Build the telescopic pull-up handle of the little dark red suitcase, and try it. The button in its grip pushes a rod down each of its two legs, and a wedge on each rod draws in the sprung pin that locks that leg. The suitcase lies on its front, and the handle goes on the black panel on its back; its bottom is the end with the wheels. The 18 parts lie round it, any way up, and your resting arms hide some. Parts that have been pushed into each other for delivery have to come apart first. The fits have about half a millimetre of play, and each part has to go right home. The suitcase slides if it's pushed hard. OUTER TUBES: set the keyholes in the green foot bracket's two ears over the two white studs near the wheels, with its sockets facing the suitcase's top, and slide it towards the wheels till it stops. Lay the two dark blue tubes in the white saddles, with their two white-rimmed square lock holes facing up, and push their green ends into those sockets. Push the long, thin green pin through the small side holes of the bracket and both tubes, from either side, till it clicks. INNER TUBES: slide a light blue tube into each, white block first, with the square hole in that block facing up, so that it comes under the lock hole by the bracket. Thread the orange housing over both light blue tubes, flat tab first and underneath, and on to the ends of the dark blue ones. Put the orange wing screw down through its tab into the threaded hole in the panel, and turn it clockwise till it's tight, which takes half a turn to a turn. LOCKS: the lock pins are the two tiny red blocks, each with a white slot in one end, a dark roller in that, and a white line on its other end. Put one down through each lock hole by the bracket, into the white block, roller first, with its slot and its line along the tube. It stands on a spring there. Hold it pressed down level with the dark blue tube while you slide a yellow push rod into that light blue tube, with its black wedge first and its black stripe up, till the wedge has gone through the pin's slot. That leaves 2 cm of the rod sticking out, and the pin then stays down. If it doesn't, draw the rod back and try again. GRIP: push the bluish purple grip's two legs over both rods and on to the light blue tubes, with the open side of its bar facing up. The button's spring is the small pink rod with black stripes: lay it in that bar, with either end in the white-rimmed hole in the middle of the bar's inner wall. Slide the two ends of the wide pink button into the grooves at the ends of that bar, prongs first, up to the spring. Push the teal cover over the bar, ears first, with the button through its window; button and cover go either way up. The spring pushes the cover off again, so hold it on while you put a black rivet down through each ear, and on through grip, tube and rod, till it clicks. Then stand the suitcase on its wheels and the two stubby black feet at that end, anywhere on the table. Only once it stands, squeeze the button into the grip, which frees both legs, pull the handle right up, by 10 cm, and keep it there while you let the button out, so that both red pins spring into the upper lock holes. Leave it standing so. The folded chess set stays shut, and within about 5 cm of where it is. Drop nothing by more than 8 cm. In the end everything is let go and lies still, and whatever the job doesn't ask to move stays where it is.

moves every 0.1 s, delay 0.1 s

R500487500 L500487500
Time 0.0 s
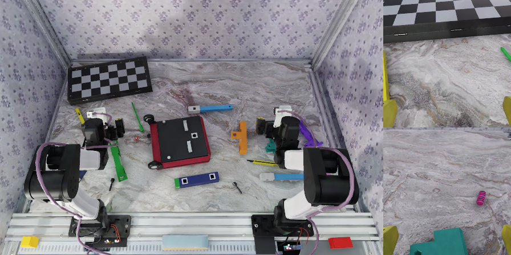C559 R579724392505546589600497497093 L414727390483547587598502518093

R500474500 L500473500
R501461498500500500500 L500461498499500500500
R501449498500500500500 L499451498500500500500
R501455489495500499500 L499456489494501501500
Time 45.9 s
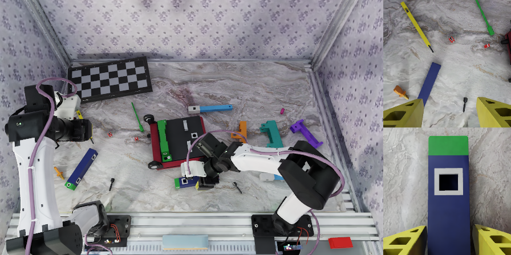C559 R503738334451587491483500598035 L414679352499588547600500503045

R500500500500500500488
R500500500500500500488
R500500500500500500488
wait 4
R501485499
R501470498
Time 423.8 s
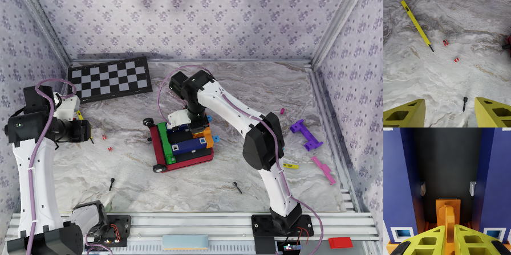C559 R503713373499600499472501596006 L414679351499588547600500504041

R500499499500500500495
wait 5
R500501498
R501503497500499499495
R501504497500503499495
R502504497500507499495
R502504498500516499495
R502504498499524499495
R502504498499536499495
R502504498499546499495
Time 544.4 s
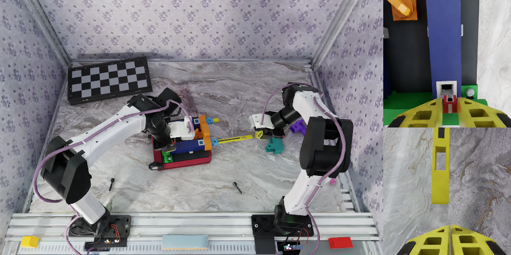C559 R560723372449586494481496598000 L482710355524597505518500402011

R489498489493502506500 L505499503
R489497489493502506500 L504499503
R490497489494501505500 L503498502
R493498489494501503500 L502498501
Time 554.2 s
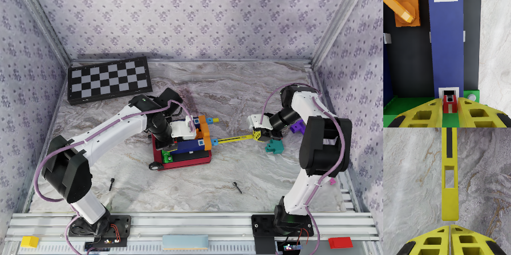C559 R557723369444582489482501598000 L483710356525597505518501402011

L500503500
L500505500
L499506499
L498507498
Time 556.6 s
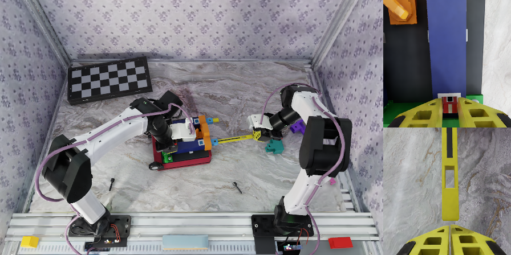C559 R557723369444582489482501598000 L483714356525597505518501402011

hold
L501500500500500500514
L501500500500500500514
L501500500500500500512
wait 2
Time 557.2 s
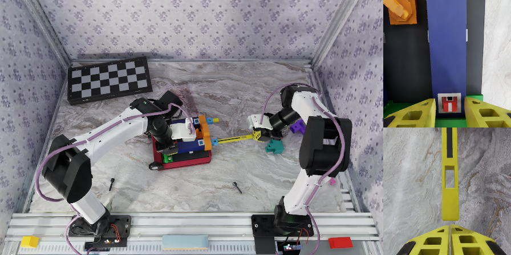C559 R557723369444582489482501598000 L483714356525597505518501402023

hold
L501496500
L502492499500501501500
L502488499
L502485500500501502500
L501486500
L499490499
L498494497499501503500
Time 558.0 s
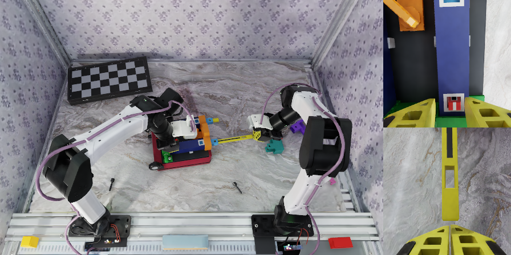C559 R557723369444582489482501598000 L484711357526596506518502402023

L498495497
L499494498
L499494498
L499495499
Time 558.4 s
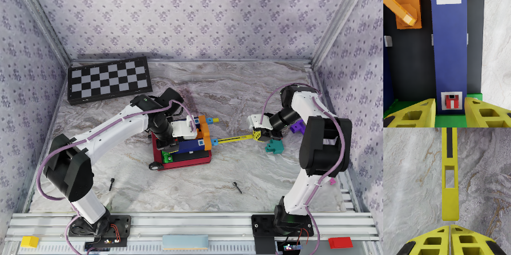C559 R557723369444582489482501598000 L484710357525597505518501402023

L498498499
L498499500
hold
hold
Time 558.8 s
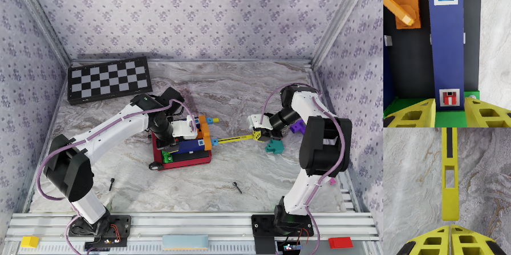C559 R557723369444582489482501598000 L484710356524597505518501402023

hold
hold
L501500501500500500476
L501500500500500499476
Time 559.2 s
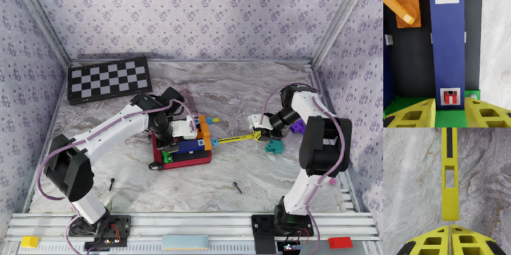C559 R557723369444582489482501598000 L484710357524597505518501402016

L500500500500500499492
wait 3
L500503500
L500506500
L500508499
L499511498
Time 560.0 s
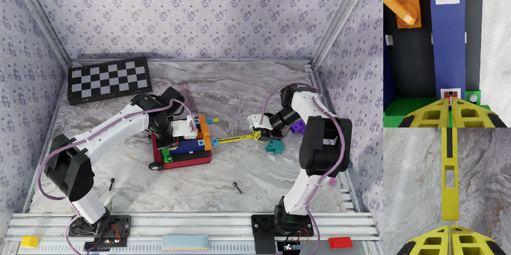C559 R557723369444582489482501598000 L484710357523597505518501402000

L499512499
L500512500
L500512500500500499500
L500512499500500500500
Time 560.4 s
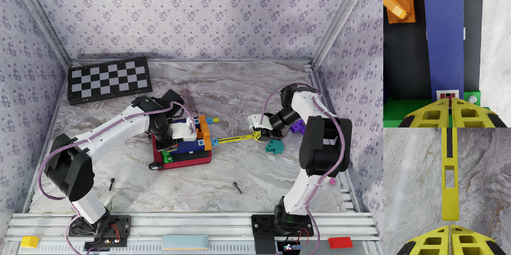C559 R557723369444582489482501598000 L483713356522597504518500402000

L500510499
L500509499
L500508499
L500507499
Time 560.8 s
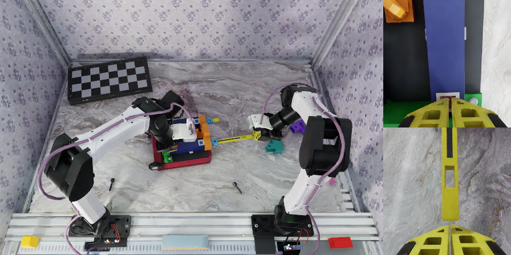C559 R557723369444582489482501598000 L483714356523597504518500402000

L500507499
L500507499
L500506499
L498505499
L498505499
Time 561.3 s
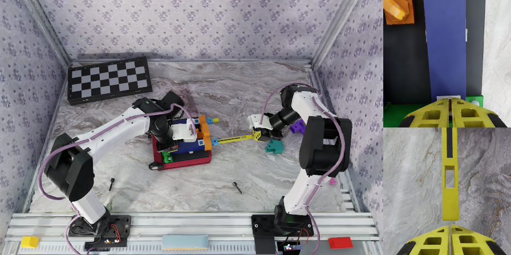C559 R557723369444582489482501598000 L484714356523597505517500402000

L498505499
L498505499
L498505499
L498505498
L498505499
L498505499
L498505498
R496500499 L498505498
R493500499 L498505499
R489500498 L498505499
R485500497 L498505499
R483500497 L498505498
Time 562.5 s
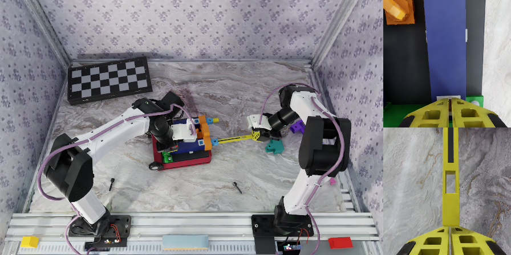C559 R555723369445582488481501598000 L484714356524597505517501402000

R483499497 L498505498
R481498497 L498505499
R480496498503502500500 L498505499
R478495498503502501500 L498505499
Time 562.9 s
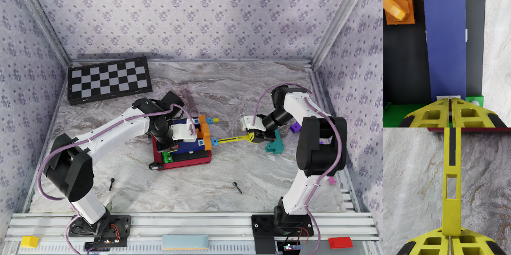C559 R550724368446583486480504598000 L484714356524597505517501402000

R478493498504503501500 L498505498
R478494499503503501500 L498505498
R478494499503503502500 L498505499
R484494500503503502500 L498505499
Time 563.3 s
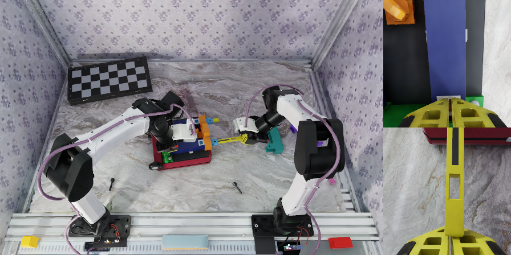C559 R544724366446583486480504598000 L484714356524597505517501402000

R490494501503503502500 L498505498
R494493502504503502500 L498505499
R495493502504502502500 L498505498
R495493501504502503500 L498505499
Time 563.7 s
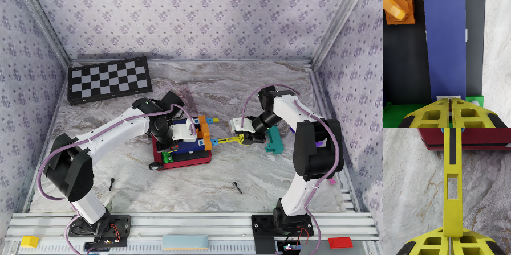C559 R543724366447583486481504598000 L484714356524597505517501402000

R495493501504501503500 L498505499
R495494501503501502500 L498505499
R496496501502501502500 L498505498
R497498500 L498505498
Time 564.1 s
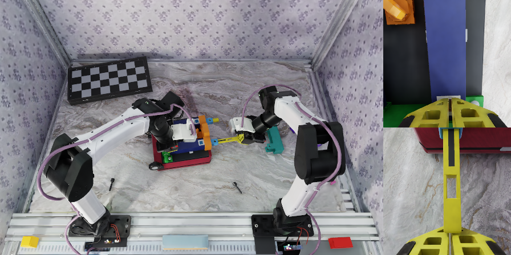C559 R542723367446583489482501598000 L484714356524597505517501402000

L498505499
L498505499
L498505498
L498505499
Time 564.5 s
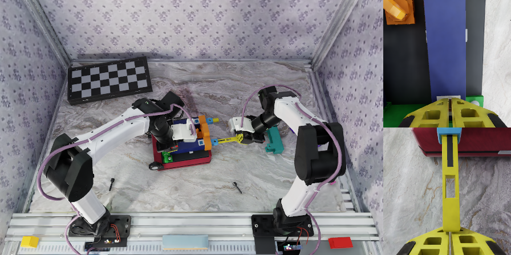C559 R541723367445583490483501599000 L484714356524597505517501402000

R495500499 L498505499
R490500498 L498505498
R486500498 L498505498
R484500498 L498505499
R485500499 L498505498
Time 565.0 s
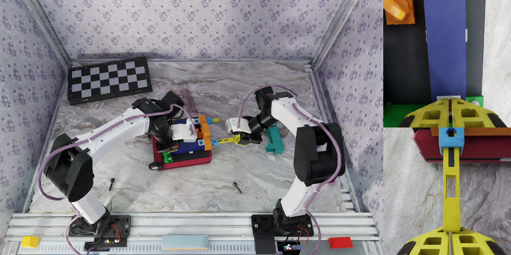C559 R537722366445583489482501598000 L484714356524597505517501402000

R485500499 L498505499
R485500499 L498505499
R485500499 L498505498
R485500500 L498505498
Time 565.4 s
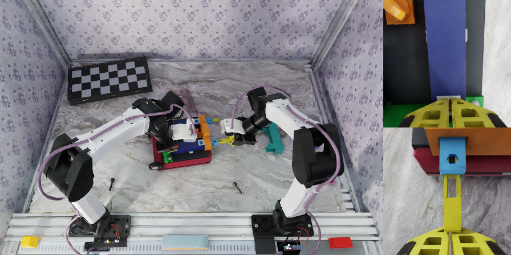C559 R533723365445583489482501598000 L484714356524597505517501402000

R486499500501501500500 L498505498
R491499501 L498505499
R496500502 L498505499
R499500503 L498505499
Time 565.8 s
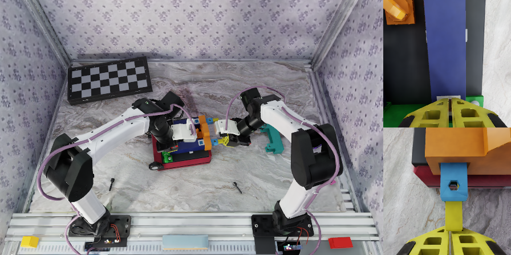C559 R529722364444582489482501598000 L484714356524597505517501402000

R500500503 L498505498
R500500503 L498505499
R500500503 L498505498
R500500503 L498505499
R500500502 L498505499
L498505498
L498505498
L498505499
L498505499
L498505498
R507493501 L499496499499500501524
R514485503 L499487499499500500524
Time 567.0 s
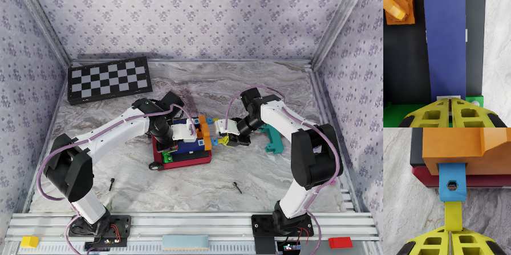C559 R529722364444582489483501598000 L484714356524597505517501402003

R515478504 L500483498499500500518
R514472503 L500478499
R510478500 L502479501
R507487496 L502482501
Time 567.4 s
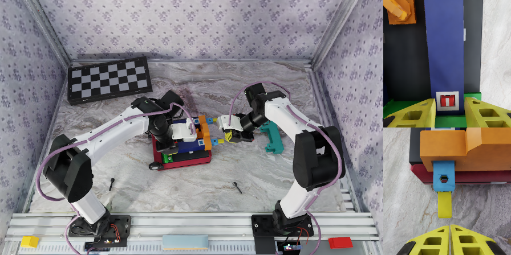C559 R531717366444582492484498599000 L484712356524597505517501402023

R506495495497499499500 L500487500
R506497496497499500500 L500489500
R506497498 L501489500
R505497498 L502488501
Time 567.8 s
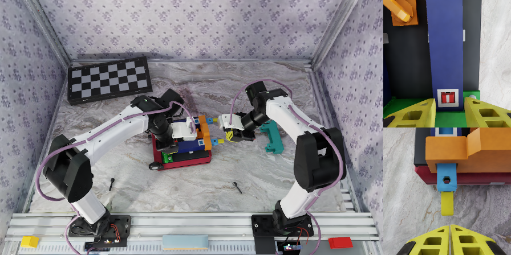C559 R532716365444583491483499599000 L483711356523597505517501402023

R503497499 L502490501
R501498499 L501494500
hold
hold
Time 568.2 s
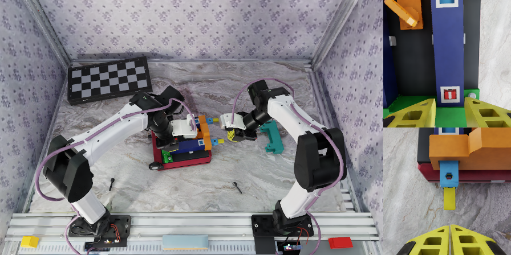C559 R533714365444583490482499598000 L484708356524597505517501402023

hold
hold
hold
R516503504499507497540 L488490501501493499500
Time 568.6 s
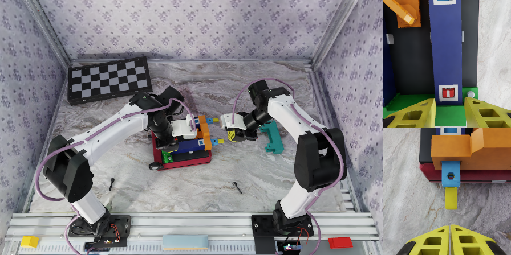C559 R533714365444582490482500598000 L484708356523597505517501402023

R534505507498515495540 L475480500502486498500
R558507511497525492525 L456466499503474496500
R574509510496532489500 L439454497505465495500
R583511508495536486500 L426454493505458495500
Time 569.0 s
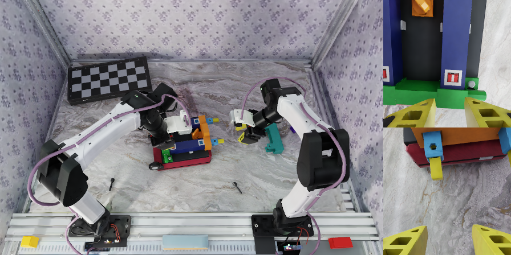C559 R544715369444583498498501600039 L478702357526596510531502405023

R586511508494538485500 L421461489503455497500
R587513508493538485500 L419472488501453497500
R587513509492539485500 L419478488500452497500
R588513511492540485500 L420482489502452497500
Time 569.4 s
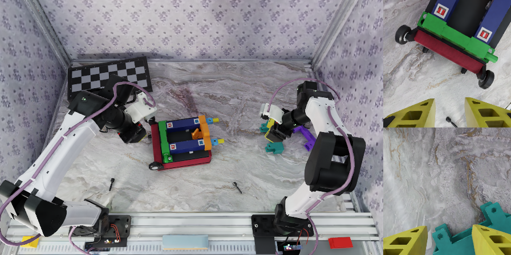C559 R571717373455588514538505592039 L454686356525593528569503428023

R589513516493540486500 L422485489503453497500
R586514517493539487500 L429490489503457497500
R581514517493537487500 L435494490504461497500
R568514515494532488500 L447498492504468498500
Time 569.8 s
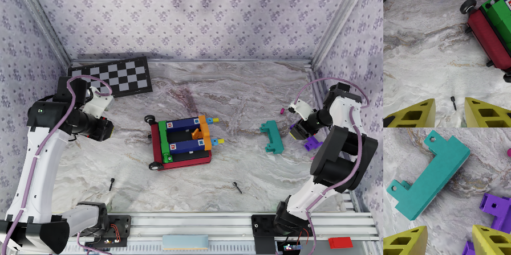C559 R597719377471593522571506570039 L430679354512591541595501469023

R557515514495527490500 L456501493504473498500
R537521510496518492500 L468503495503480499500
R522526509497512493500 L474504497503484499500
R512521507498507494500 L485503499503490500500
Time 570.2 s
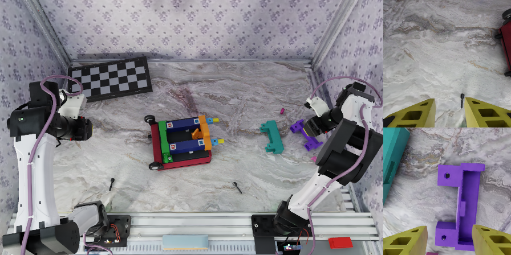C559 R611722380481596523586504552039 L417679352502590544600500497023

R509517504499505495500 L491503500504494501500
R507515501498504495500 L496501501504497501500
R506515500498503496500 L496501501504497501500
R505514499497503496500 L495500502504497501500
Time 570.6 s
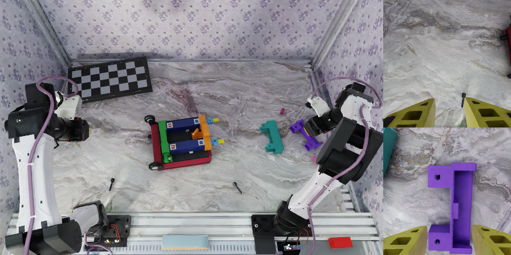C559 R613723381483596524587503549039 L415679351500590543600499501023

R505513499497503496500 L495500502504497501500
R504512499497502497500 L496499503504498501500
R502508500 L497499504503498501500
R501504501 L497499503
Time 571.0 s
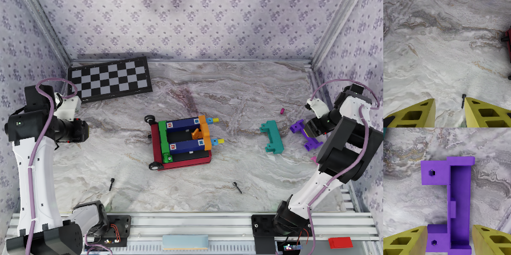C559 R614726380486596523588502547039 L414680351500589545600499503023

L498500502
hold
hold
hold
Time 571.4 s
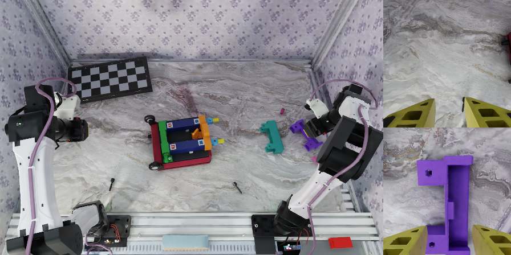C559 R615727381488597522588501547039 L414679352499588547600499504023

hold
R498510501
R498521503
R498525504
R499523505
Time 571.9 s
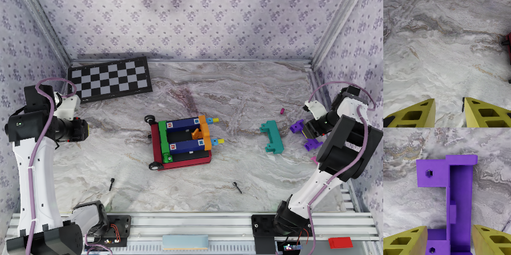C559 R614730381487597521588502547039 L414679352499588547600499504023

R501517507
R502514508
R502509506
R501505504
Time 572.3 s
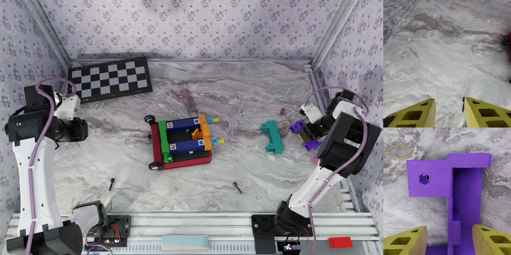C559 R613737381487597521588502547039 L414679352499589547600499504023

R501501503
R501499502
hold
hold
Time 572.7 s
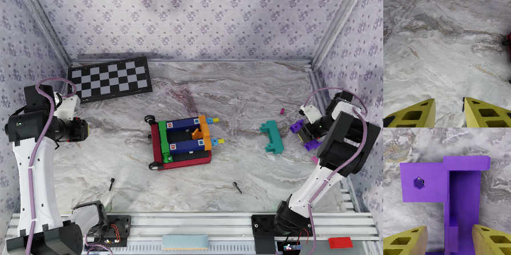C559 R614738382487597522588501547039 L414679352499589547600499504023

hold
R500499500500500500460
R500499500500500500460
R500499500500500500484
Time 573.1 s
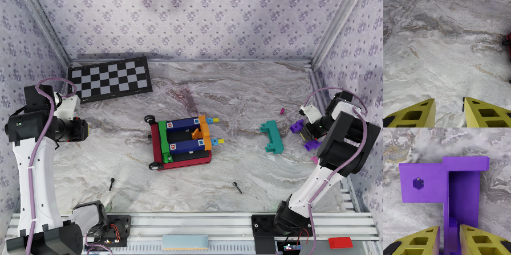C559 R614738382487597522588501547010 L414679352499589547600499504023

R500499500500500500491
R500499500500500500491
R500499500500500500491
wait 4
R499485501500501500491
R499470501501502500491
R487455504501510501491
R476443507503518502491
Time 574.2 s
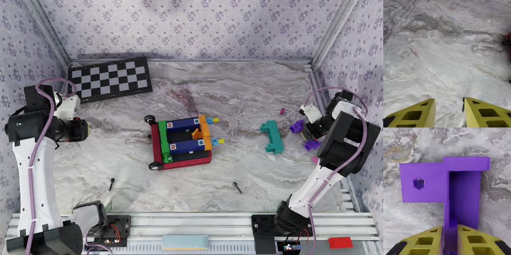C559 R613737382487597521589503545010 L414679352499589547600499504023

R453442507503522502491
R437446505503523503491
R427460500501521503491
R424474492499519503491
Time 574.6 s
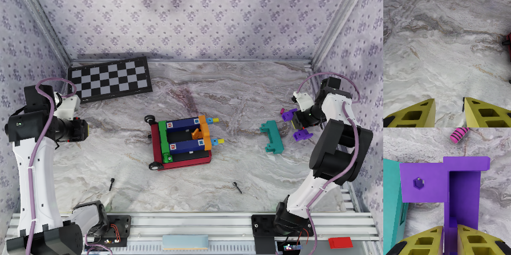C559 R597722386489596526595503532010 L414679352499589547600499504023

R425484486497517502491
R428487486498515500491
R432487487500513498491
R434487488501511497491
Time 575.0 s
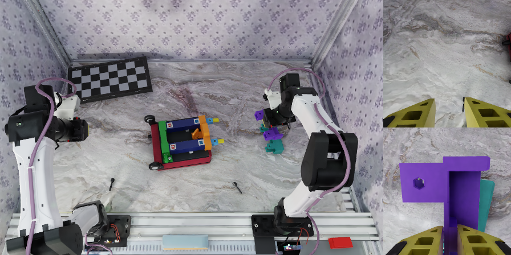C559 R565719382488597522597506524010 L414679352499589547600499504023

R444488489502509496491
R453489491502508496491
R466490496503508496491
R474490501504507496491
